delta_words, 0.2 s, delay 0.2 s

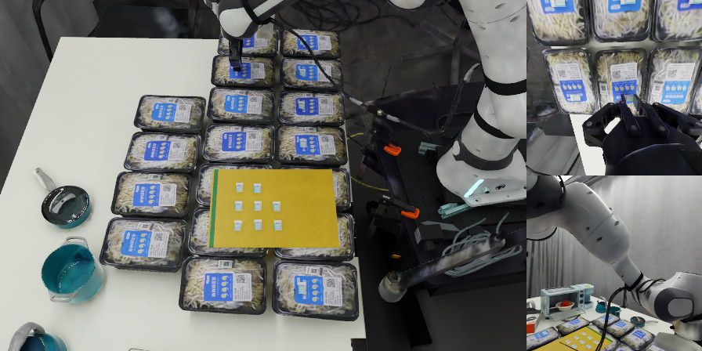R -71 928 978, 1 100 3, -6 3 -100, 24. Camera 1036, 0 84 55, 100 0 0

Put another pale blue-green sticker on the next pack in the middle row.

R left 11 down 17 away 9 tipnear 1 ccw 1 close 24
